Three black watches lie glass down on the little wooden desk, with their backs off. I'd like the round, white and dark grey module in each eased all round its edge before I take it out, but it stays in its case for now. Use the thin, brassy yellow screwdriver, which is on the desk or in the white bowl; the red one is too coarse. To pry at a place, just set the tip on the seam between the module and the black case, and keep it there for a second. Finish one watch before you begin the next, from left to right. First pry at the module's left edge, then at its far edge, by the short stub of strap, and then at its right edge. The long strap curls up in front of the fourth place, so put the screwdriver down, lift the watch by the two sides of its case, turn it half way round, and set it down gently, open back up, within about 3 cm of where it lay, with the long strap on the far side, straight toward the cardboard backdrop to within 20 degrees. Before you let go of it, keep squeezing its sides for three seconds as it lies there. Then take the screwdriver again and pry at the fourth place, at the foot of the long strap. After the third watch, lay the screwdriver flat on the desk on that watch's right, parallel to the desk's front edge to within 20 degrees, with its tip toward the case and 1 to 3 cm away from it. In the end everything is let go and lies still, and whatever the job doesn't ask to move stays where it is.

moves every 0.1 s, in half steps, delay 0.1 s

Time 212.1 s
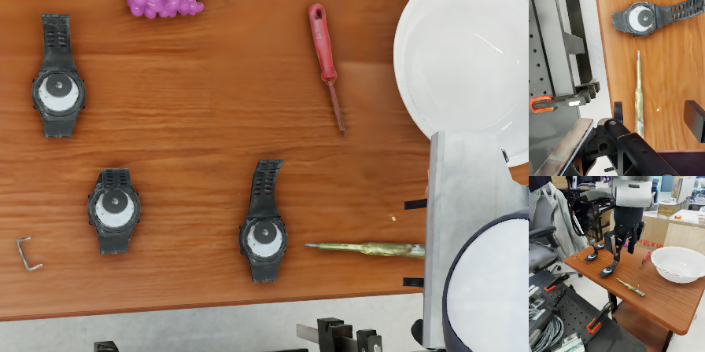C573 R572649256486599501505500600060e553514165

hold
hold
hold
hold
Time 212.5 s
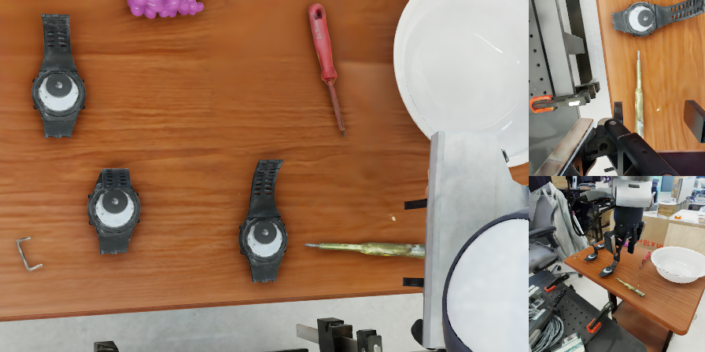C573 R572649256486599501505500600060e553514165

hold
hold
hold
hold
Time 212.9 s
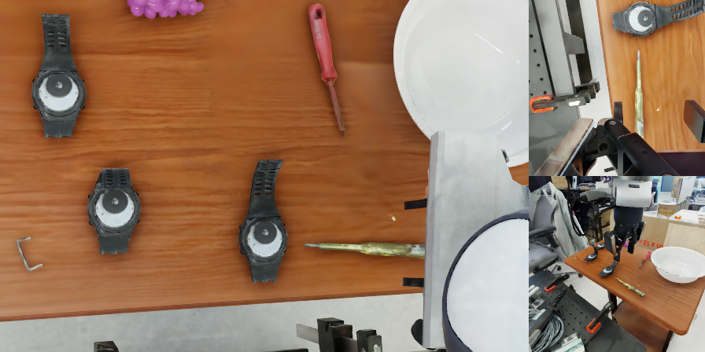C573 R572649256486599501505500600060e553514165

done
